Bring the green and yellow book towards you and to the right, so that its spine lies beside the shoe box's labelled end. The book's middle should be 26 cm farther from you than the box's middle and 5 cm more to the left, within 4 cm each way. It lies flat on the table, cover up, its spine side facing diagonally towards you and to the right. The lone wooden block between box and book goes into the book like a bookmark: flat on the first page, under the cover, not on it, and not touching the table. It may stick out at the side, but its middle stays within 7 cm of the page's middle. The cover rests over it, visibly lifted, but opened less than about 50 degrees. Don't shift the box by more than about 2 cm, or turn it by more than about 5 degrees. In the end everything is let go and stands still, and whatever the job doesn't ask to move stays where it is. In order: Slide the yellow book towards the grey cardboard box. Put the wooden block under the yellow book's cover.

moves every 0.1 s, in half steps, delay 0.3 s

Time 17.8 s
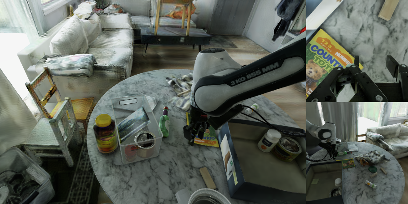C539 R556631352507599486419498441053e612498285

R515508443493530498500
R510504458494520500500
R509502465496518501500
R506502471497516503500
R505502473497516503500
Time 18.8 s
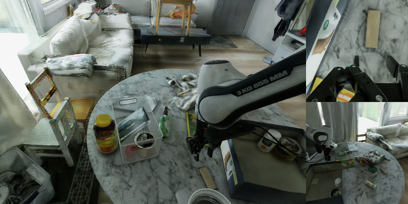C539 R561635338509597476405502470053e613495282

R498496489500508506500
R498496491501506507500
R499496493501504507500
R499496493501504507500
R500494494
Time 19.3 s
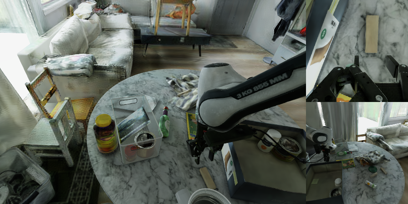C539 R561636335510596475404503474053e613495281

R499496496
hold
hold
hold
hold
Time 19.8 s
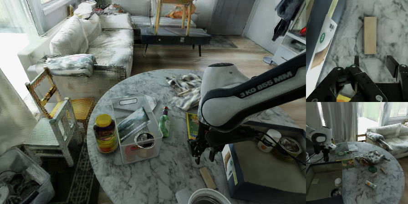C539 R561636334506597475403501477053e614494280

hold
hold
hold
hold
R503524494
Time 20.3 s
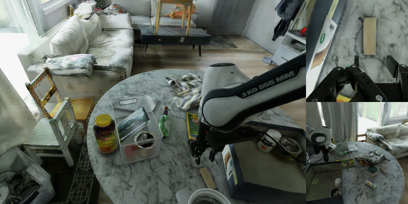C539 R561635334506597475403500476053e614494280

R505544487
R505556485
R504562483
R499550487
R498536491
R494522497
R493512498
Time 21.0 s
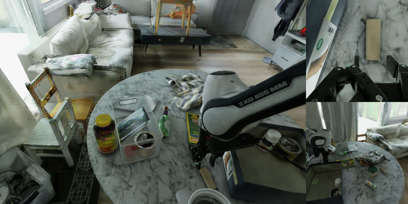C539 R562642332506597475403500476053e612495281

R493508498500500500460
R493506498500500500460
R493506498499500499460
R494506500499500499461
R496506501499500499471
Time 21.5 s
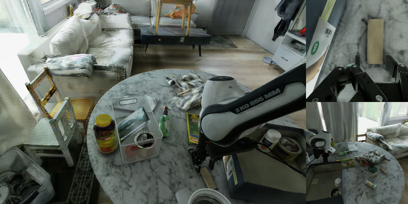C539 R563644332506597475403500476045e611497282

R497506503499500499476
R497506503499500499476
R500506503499500499476
R501506501
R501506501
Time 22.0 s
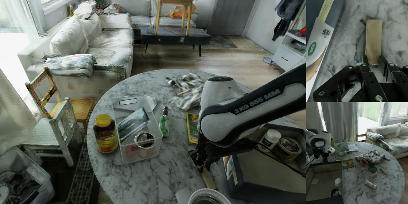C539 R562645331506597475403500475025e611497282

R503504500
R503504500
R503504500
R503504500
R500468506506486503490
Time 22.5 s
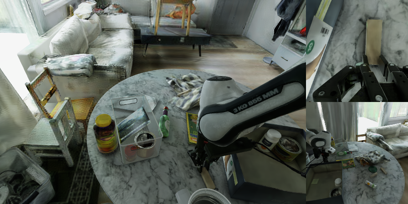C539 R561645331506597475403500475025e611497282

R495430513508470509490
R483416529513456515490
R474408543516450518490
R468416554518446519490
R466428561518446519490
R469446558518444519490
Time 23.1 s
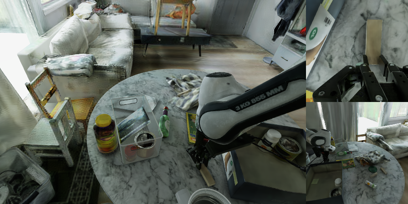C539 R559640334506597479407498463025e612496281

R471458554516444518490
R472466552516444518490
R469470552519444518490
R468474557519444518490
R466478558519444518490
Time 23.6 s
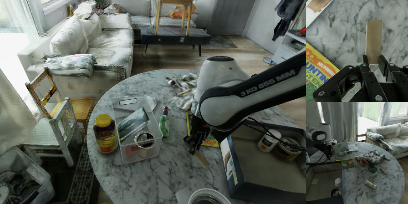C539 R552632344500599488425492435025e614494281

R466480558518444516490
R465482559519444518490
R463484558518446516490
R463486555516450515490
R473486541512464510490
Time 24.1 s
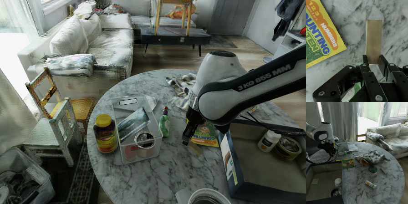C539 R545630353491599496451492413025e615496284

R474488537512470510490
R476488533511474509490
R476488530509476510490
R482486525508482509490
R483486523507484507490
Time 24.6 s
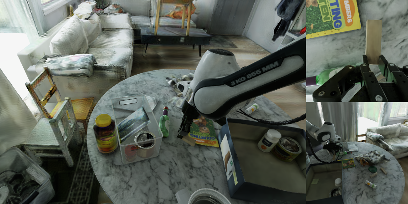C539 R540630361484599499474495404025e615499289

R483486520507484507490
R481484520507484507490
R481486520508484509490
R482486522508484509490
R486486518507486507490
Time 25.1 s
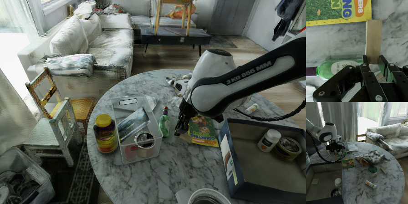C539 R538631365482598500484497401025e615501292

R490484512505490506490
R492482510504494504490
R493480507504496504490
R493480504504496504490
R494480503504496504490
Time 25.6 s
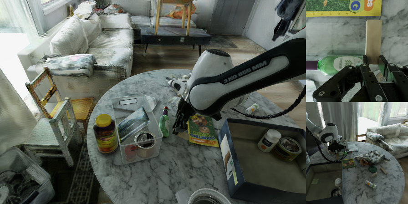C539 R536632367479598501490499401025e615503294

R497482503
R500486500
R503488497
R504490496
R506494495
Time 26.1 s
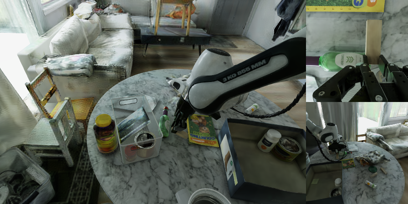C539 R535631368478597502492500400024e615503294

R507498493
R507500493
R507502493
R504502496
hold
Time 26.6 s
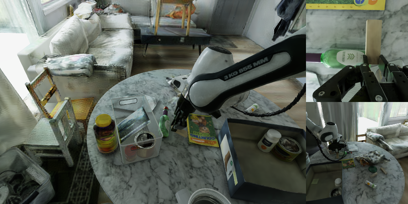C539 R535629368477597502492501400024e615502293

hold
hold
hold
R499504501502500514490
R500508500503500530490
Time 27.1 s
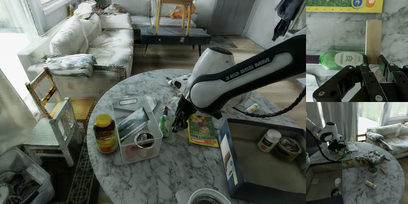C539 R535629367477597502492500400024e616501293

R507514499504500540490
R518520499502500544490
R518520499503500530490
R511520501502498517490
R503516500501498507490
R494510497
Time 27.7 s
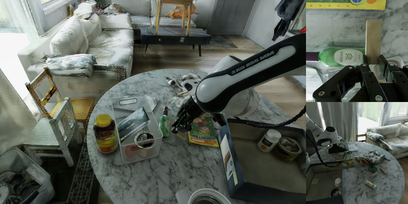C539 R535630367460592504491500400024e622501297

R500506497
R506504500
R508500503499500496490
R508496503498500486490
R507500502497500470490
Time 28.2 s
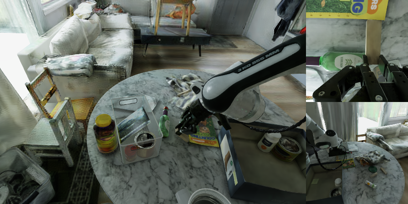C539 R539632367454589504492501400024e627501300

R503504500495500459490
R504508504494502452490
R505514512495504447490
R517524525496504445490
R524532535496506445490
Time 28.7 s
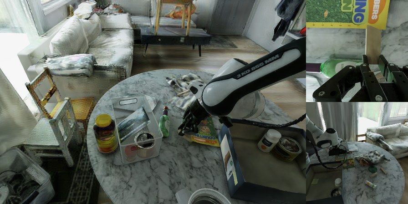C539 R542633366466594503494501400024e623500296

R529540547497506443490
R530546551498504448490
R520544549501504456490
R515540546502504463490
R514536542502504466490
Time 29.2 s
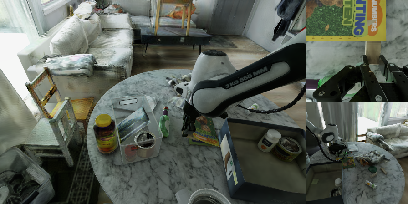C539 R547635367497600499494498400024e613503292

R511530539504504469490
R510526537504504472490
R508522533505504473490
R507520531505502476490
R509518530505502479490
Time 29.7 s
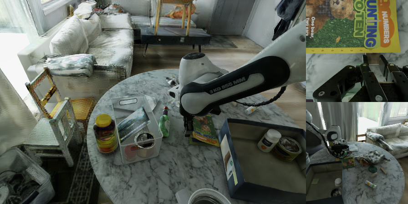C539 R551640371514599496494497400024e607511295

R510516529506502483490
R507514526506504486490
R506510522506504489490
R503508519506504489490
R501506516506504489490
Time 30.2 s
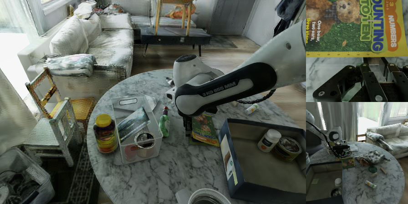C539 R553642374521598496494497400024e604515296

R501506516506504489490
R501506516506502489490
R499508514505502490490
R498506510503502494490
R498504507
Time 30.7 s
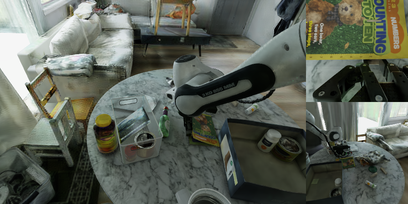C539 R554643375523597497493498400024e604516297

R498500504
hold
hold
hold
hold
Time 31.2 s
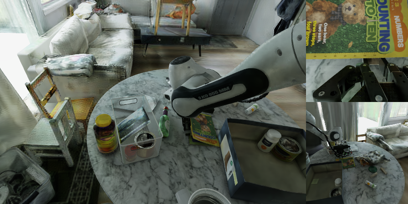C539 R553644376526597498492500400024e602518297

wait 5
R501500499500500500516
R501500499500500500516
R501500499500500500516
R501500499500500500509
hold
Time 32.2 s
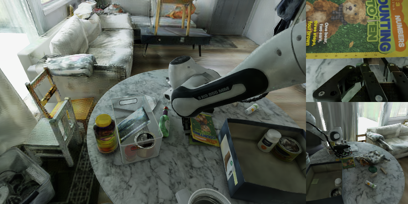C539 R553644376526597498492500400028e602519297

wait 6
R486484499500500500507
R470470500500500500507
R457434501500500500521
R450402502500500500515
R460368501500500500526
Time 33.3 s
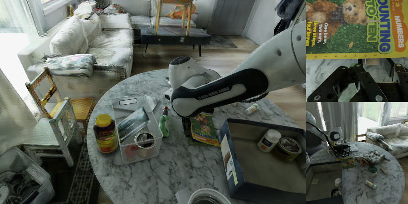C539 R553643376526597498492500400045e602518297

R473346500500500500516
R485336498500500500526
R492334497499500499519
R495384494497500500511
R495436494
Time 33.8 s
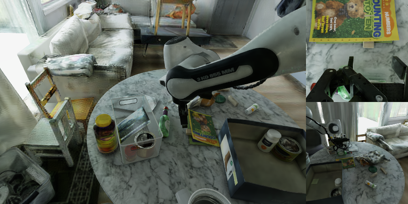C539 R547625377526597499492501400074e603514294

R495480494
R495504494
R496508496
R494506497
R494504497
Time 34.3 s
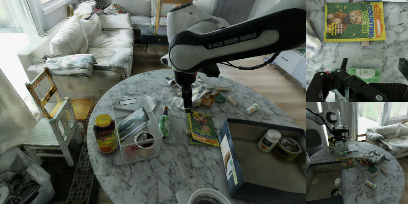C539 R547606377525597499491501400088e607507291

R494500500
R496498504
R497496506
R497498506
hold
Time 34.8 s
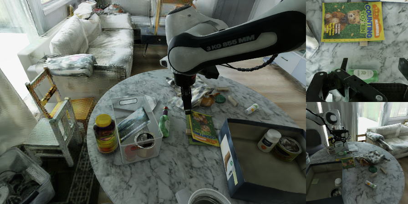C539 R546608376526597498491500400088e606508291

hold
hold
hold
hold
hold
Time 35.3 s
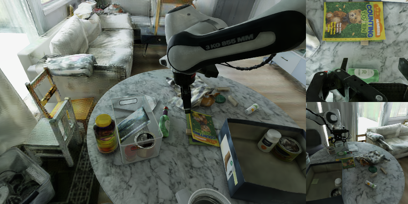C539 R546607377526597498492500400088e606508292

hold
hold
hold
hold
hold
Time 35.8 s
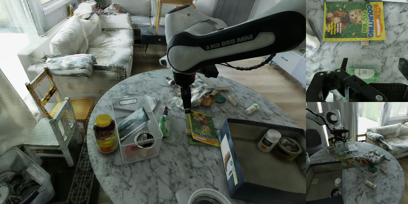C539 R546607377526597498492500400088e606508292

hold
hold
hold
hold
hold
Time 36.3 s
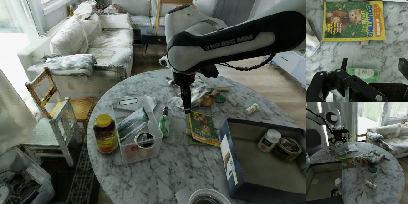C539 R546607377526597498492500400088e606508292

hold
hold
hold
hold
hold
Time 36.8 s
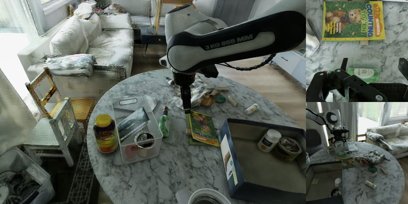C539 R546607377526597498492500400088e606508292

done
